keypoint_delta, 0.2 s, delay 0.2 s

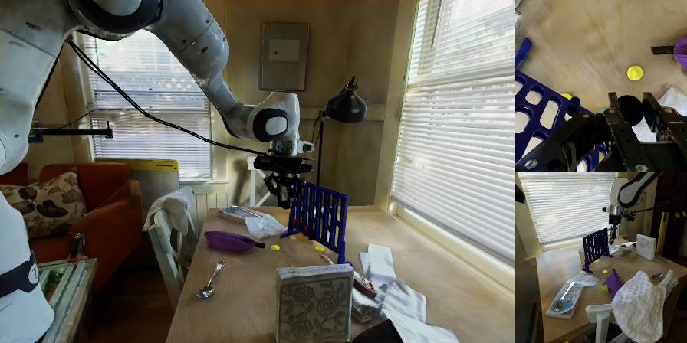R 93 282 770, 7 99 13, -92 1 40, 29. Camera 484, 0 22 97, 100 -1 0

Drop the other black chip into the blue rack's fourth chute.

R496455525514484552572483538
